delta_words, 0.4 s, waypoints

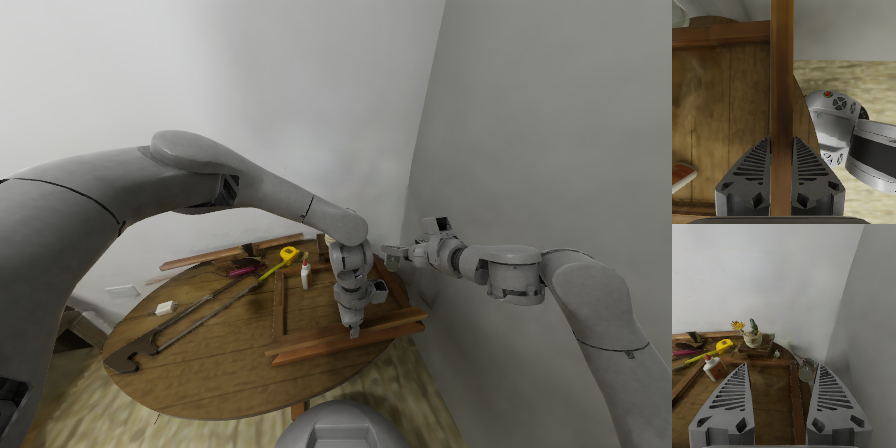R 217 405 496, -21 51 83, 97 0 25, 119. L 48 605 327, 5 100 8, 21 7 -98, 39. Base. Camera 706, 0 54 84, 100 0 0

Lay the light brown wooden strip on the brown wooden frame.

R right 0 tipaway 0 close 1 L right 6 down 19 near 2 tipaway 0 close 11 B500500500
